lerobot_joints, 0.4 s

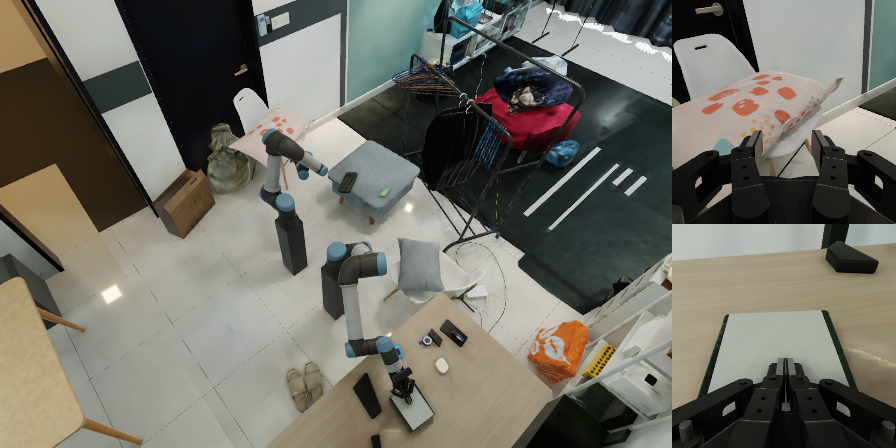R joints -303 -49 82 -179 -74 -11, -292 -1086 814, -20 -82 -54, -97 23 0, 1. L joints -172 -75 130 -32 38 -189, 389 633 700, 46 85 -25, 85 -50 -17, 43. Camera -817 -1176 2728, 39 45 -80, 75 -66 0
{"right_j1.pos": -302.5, "right_j2.pos": -48.5, "right_j3.pos": 81.9, "right_j4.pos": -179.4, "right_j5.pos": -74.0, "right_j6.pos": -10.6, "right_grip.pos": 1, "left_j1.pos": -172.4, "left_j2.pos": -74.9, "left_j3.pos": 129.9, "left_j4.pos": -31.6, "left_j5.pos": 38.0, "left_j6.pos": -188.7, "left_grip.pos": 50}

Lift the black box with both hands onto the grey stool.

{"right_j1.pos": -303.6, "right_j2.pos": -50.0, "right_j3.pos": 84.5, "right_j4.pos": -179.9, "right_j5.pos": -73.3, "right_j6.pos": -11.3, "right_grip.pos": 1, "left_j1.pos": -172.4, "left_j2.pos": -74.9, "left_j3.pos": 129.9, "left_j4.pos": -31.6, "left_j5.pos": 38.0, "left_j6.pos": -188.7, "left_grip.pos": 50}
